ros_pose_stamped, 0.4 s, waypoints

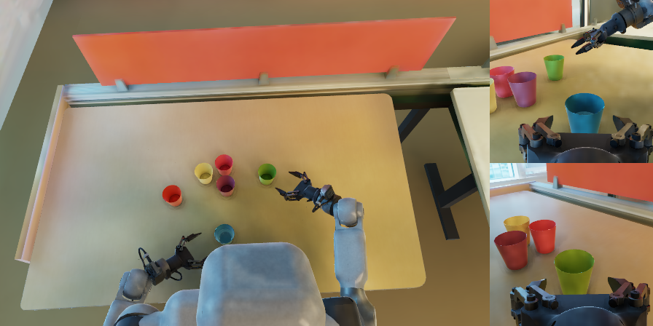R 530 -190 104, 60 65 -47, 73 -68 0, 89. L 295 113 104, 53 -77 -36, -82 -57 0, 89. Camera 14 -24 1375, 43 -1 -90, -5 -100 -1
right_pose: {position: {x: 0.5302, y: -0.1901, z: 0.1035}, orientation: {x: -0.786, y: -0.344, z: -0.471, w: 0.207}}
right_gripper: {position: 0.0894}
left_pose: {position: {x: 0.2952, y: 0.1134, z: 0.1037}, orientation: {x: 0.731, y: -0.384, z: 0.500, w: 0.262}}
left_gripper: {position: 0.0894}

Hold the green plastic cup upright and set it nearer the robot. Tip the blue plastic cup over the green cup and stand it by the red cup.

right_pose: {position: {x: 0.5865, y: -0.1258, z: 0.0378}, orientation: {x: -0.784, y: -0.347, z: -0.470, w: 0.209}}
left_pose: {position: {x: 0.3357, y: 0.0441, z: 0.0402}, orientation: {x: 0.728, y: -0.388, z: 0.499, w: 0.265}}
